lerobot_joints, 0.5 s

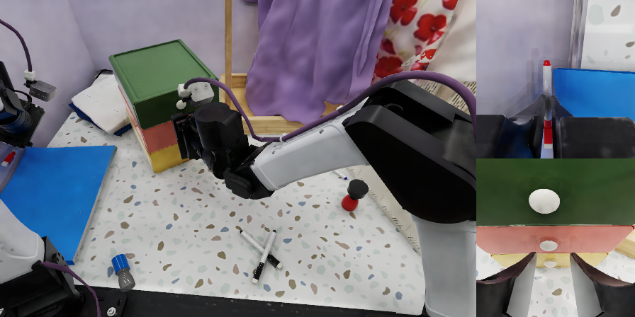R joints 58 120 68 41 25 4, 355 146 125, 82 54 -18, 55 -83 0, 43. L joints 32 102 57 -3 -6 41, 345 572 60, 50 45 -74, 4 -87 -50, 8. Camera -111 8 568, 66 4 -75, 8 -100 2
{"right_j1.pos": 58.3, "right_j2.pos": 119.8, "right_j3.pos": 68.1, "right_j4.pos": 40.7, "right_j5.pos": 24.6, "right_j6.pos": 3.9, "right_grip.pos": 50, "left_j1.pos": 32.2, "left_j2.pos": 102.5, "left_j3.pos": 57.4, "left_j4.pos": -2.9, "left_j5.pos": -6.5, "left_j6.pos": 40.8, "left_grip.pos": 10}

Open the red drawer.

{"right_j1.pos": 58.4, "right_j2.pos": 120.8, "right_j3.pos": 70.3, "right_j4.pos": 39.9, "right_j5.pos": 24.5, "right_j6.pos": 4.1, "right_grip.pos": 50, "left_j1.pos": 32.2, "left_j2.pos": 102.5, "left_j3.pos": 57.4, "left_j4.pos": -2.9, "left_j5.pos": -6.5, "left_j6.pos": 40.8, "left_grip.pos": 0}
